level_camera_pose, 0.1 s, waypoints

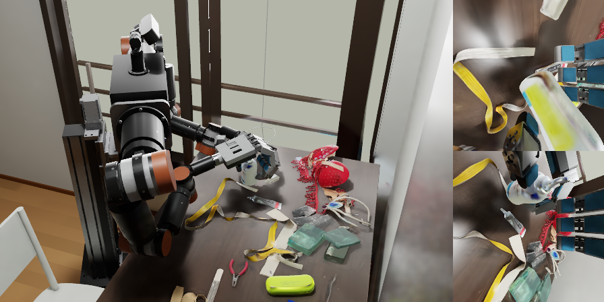R 83 1117 1557, 25 95 21, -96 21 20, 49, tips -100 -60 139, -108 -124 141, -80 -139 137, -55 -156 134. L 87 1207 1615, -32 76 -56, 95 24 -21, 46, tips -101 58 140, -107 128 140, -76 137 136, -42 139 125. Camera 1316, 0 56 83, 100 0 0
R521779639525595521404521520049t500500500i500500500m500500500r500500500 L522802654468576444595524479046t500500500i500500500m500500500r500500500

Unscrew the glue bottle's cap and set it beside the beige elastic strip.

R522780642526594522404521520050 L522802654468576444595524479045t499500500i499502500m499501500r501499499
